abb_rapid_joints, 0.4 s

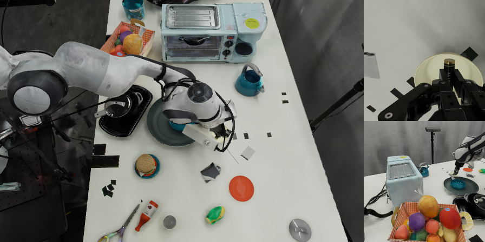R joints 5 78 -27 -55 40 145 -58, 813 -154 25, 29 -6 -96, -49 85 -20, 14. Camera 519 -478 935, 17 42 -89, 93 -37 1
MoveAbsJ [5.1,78.4,-27.0,-55.3,39.6,145.3,-58.0], vmax, fine, tool0;
g_MoveTo 13.9;

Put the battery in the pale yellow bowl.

MoveAbsJ [5.0,78.5,-27.0,-54.4,40.2,145.0,-58.1], vmax, fine, tool0;
g_MoveTo 0.0;
